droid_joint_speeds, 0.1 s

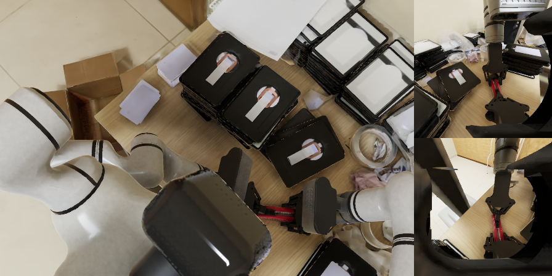R joints 51 111 -110 -45 -109 -84 72, 268 -55 18, -31 36 -88, 76 65 0, 34. L joints 12 -112 138 105 153 39 -155, 231 -6 25, 38 -60 -71, -84 -54 0, 0. Camera 40 -37 1011, 21 22 -95, 73 -69 0

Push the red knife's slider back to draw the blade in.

[0.00, 0.00, 0.00, 0.00, 0.00, 0.00, 0.00, 1.00, -0.05, -0.06, -0.01, -0.04, 0.02, 0.03, 0.00, 1.00]
